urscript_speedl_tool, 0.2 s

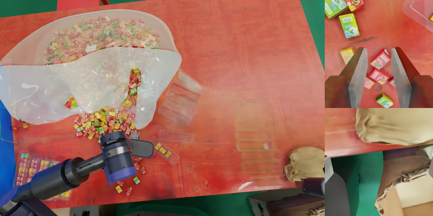R 426 746 -29, 0 100 2, 100 0 -4, 90. L -147 800 82, 0 100 1, 99 0 -16, 22. Camera 853, -6 95 30, 100 7 0

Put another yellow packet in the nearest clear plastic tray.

speedl(in_tool([0.000, 0.000, 0.000, 0.00, 0.00, 0.00]), a=5) # right
rq_move(1) # right
speedl(in_tool([-0.064, -0.135, 0.024, -0.01, -0.03, -0.92]), a=5) # left
rq_move(178) # left
